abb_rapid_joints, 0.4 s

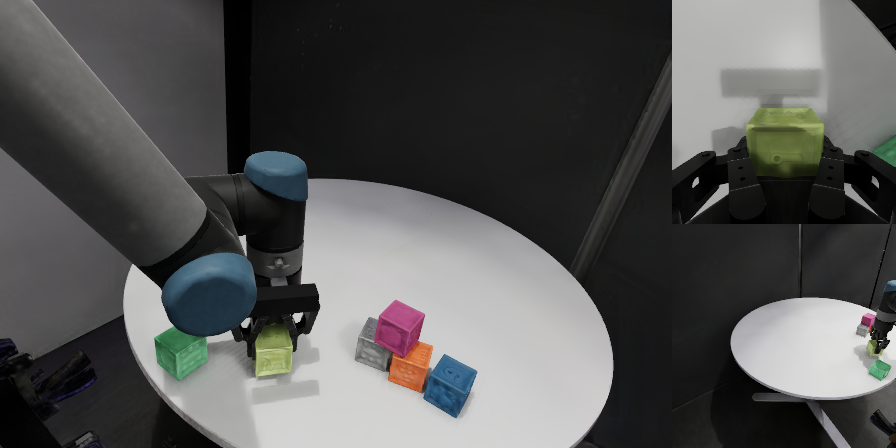R joints -212 -69 126 -147 -90 98, 469 -135 43, 1 0 -100, -77 64 -1, 45. Camera 115 -449 515, 75 47 -47, 58 -81 10
MoveAbsJ [-212.1,-68.7,125.9,-147.4,-89.9,97.8], vmax, fine, tool0;
g_MoveTo 45.3;

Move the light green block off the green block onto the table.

MoveAbsJ [-212.1,-67.3,126.1,-149.0,-89.8,97.8], vmax, fine, tool0;
g_MoveTo 5.3;
